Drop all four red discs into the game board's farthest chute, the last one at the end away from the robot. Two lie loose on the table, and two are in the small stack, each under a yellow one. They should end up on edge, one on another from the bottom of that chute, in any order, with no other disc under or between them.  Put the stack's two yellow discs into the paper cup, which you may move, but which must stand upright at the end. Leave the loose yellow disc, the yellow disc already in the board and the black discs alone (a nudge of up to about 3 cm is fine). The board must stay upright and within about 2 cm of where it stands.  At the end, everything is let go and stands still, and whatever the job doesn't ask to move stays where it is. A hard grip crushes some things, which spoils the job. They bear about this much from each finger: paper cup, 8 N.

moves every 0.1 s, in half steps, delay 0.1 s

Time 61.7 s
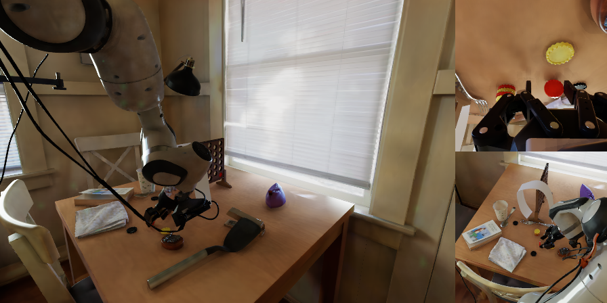C513 R436601428450580533441496420056e438464332

R487472483472546489500
R489476483472546489500
R492480479472546487500
R496482478470548488500
R496482478470548488500
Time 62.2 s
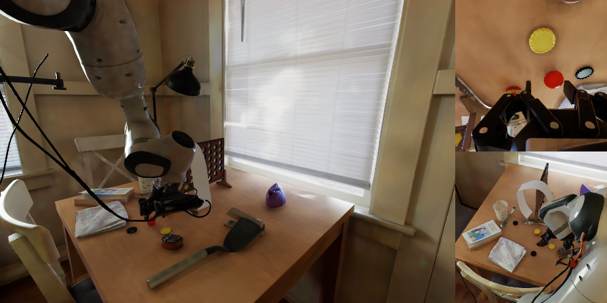C513 R435599429463586534420488442056e430457336

R497480480472548489500
R497480482472550489500
R497480482474550488500
R497480482474550488500
R496480482474548488500
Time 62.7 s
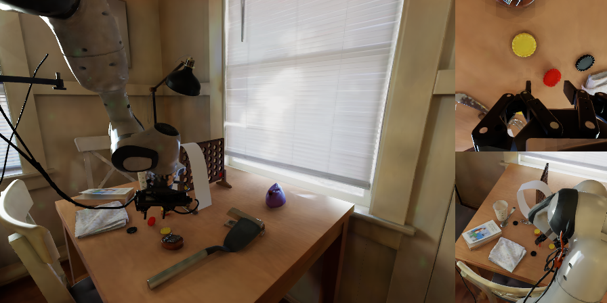C513 R436599429476593529405485472056e419453343

R497480482474548488500
R498480484474548488500
R498480484474548488500
R498482484474548488474
R496484484475548490474
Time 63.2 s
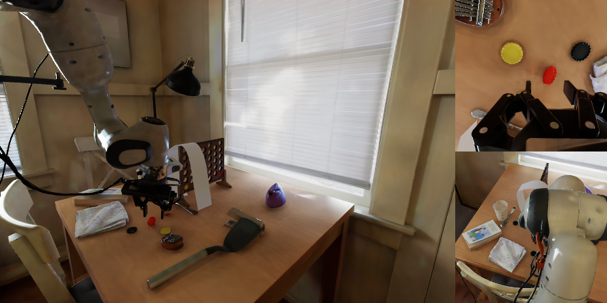C513 R436599430489597520401488505055e408450350

R496486482475548490477
R496488484474548493487
R497492486476542494500
R498498490479536495500
R500504489482532496500
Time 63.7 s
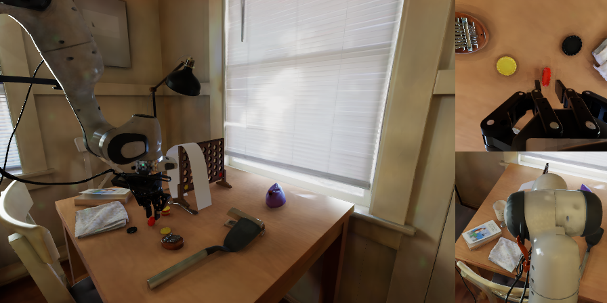C513 R436599429498600508406496534030e399449354

R502508489486524497500
R505510490489514498500
R505508490490508497500
R503504490493504498500
R503502490493502498500
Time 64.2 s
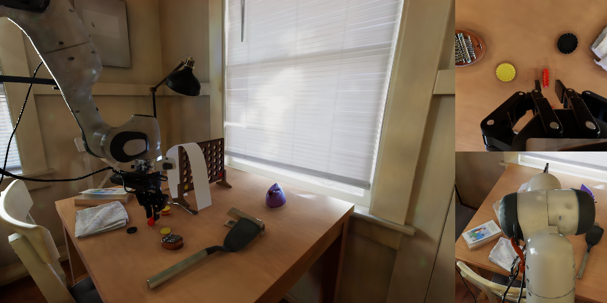C513 R436600429500600503411499546030e397450356

R501500491494500500500
R500500494
hold
hold
hold
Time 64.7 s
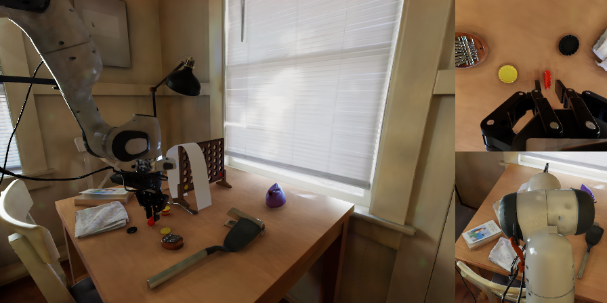C513 R436600428500600500411500546030e397450357

hold
hold
hold
R500500500500500500470
R500500500500500500470
R500500500500500500474
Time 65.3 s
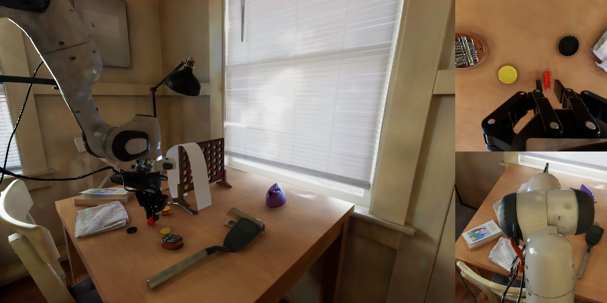C513 R436600427500600500411500546021e397450357

R500500500500500500484
R500500500500500500494
R500500500500500500495
R500500500500500500495
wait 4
R505460502
R510420505
R528382513503502497495
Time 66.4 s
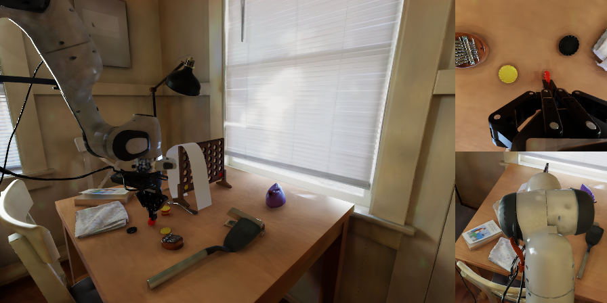C513 R437599428501600500411501546006e396450356

R544354520506502498495
R558342523507502497495
R567344526506502498495
R573350530507502497495
R576358533507500497495
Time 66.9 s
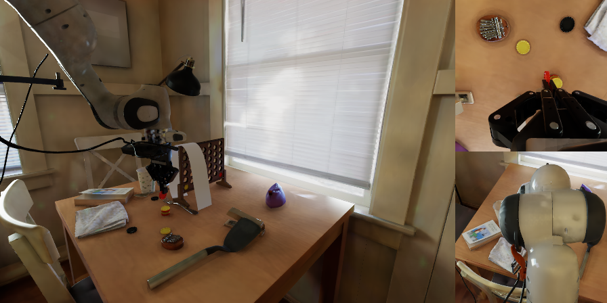C513 R447575434503600502412502548006e394443347

R579368545511500496495
R579376558512500493495
R578388578517502489495
R577398593519502487495
R567422595520504486495
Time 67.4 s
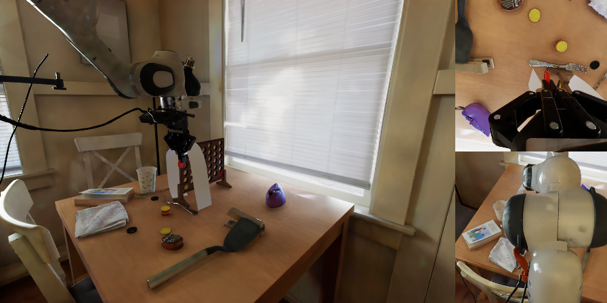C513 R462550445509599510414502551006e395442344

R558446594519506487495
R553464591519506489495
R542480574515504490495
R540484579519506489495
R540482585520506486495
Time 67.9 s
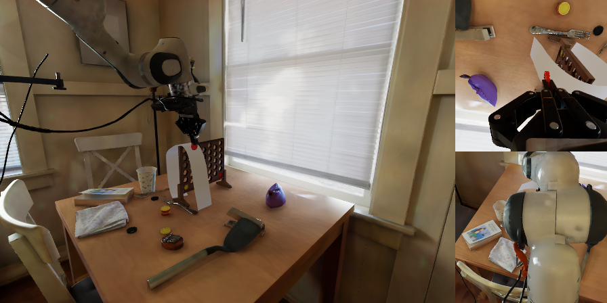C513 R471539459517596520416503554006e397445348

R542478595524508485495
R533482582519506489495
R530484587521506488495
R532484593522506485495
R536482602525506482495
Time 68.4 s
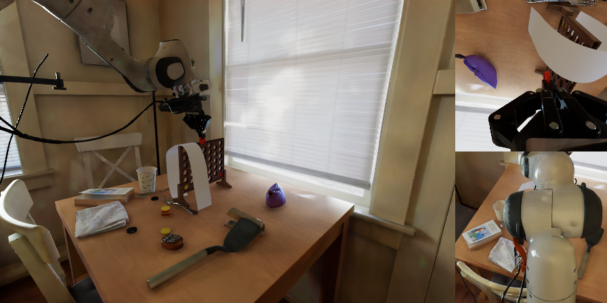C513 R477535473525592530419503558006e399449354

R531486584520506486495
R534488586522506485495
R538484590524508485495
R543480597525508482495
R535484583520506486495
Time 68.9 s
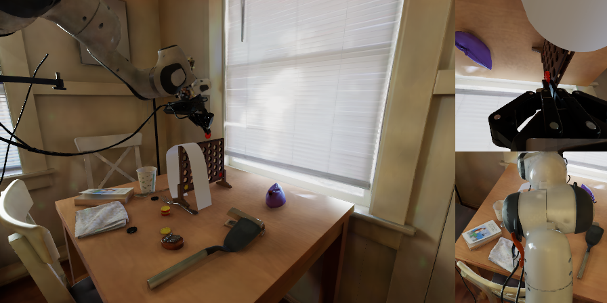C513 R481532487534585541422502562006e400455361

R536488585520506484495
R540488583522506483495
R539488582522506485495
R536490574519506487495
R530494553514504491495
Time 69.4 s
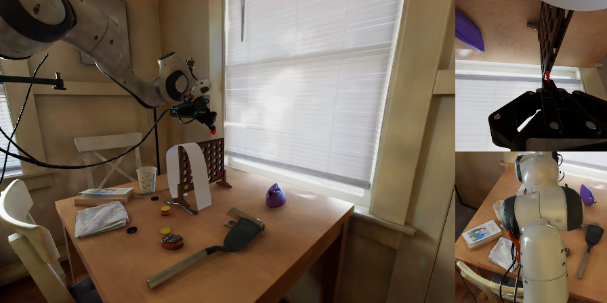C513 R485531501542577548424501565006e401464368

R529500543512504491495
R528504534511502494495
R528506530509502495495
R527508526509502495495
R526506524509502495495
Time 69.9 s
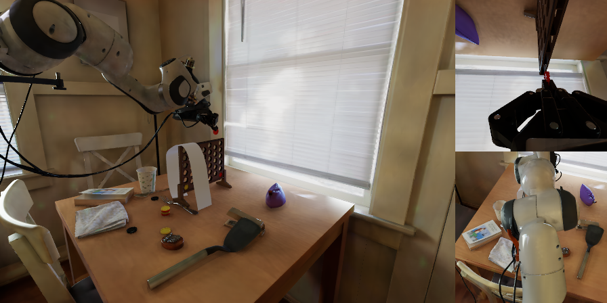C513 R488532507546574550426501567006e402470373

R525506523507500495495
R525506523507500495495
R525506521507500497495
R523502517507502497495
R523500511507502497495
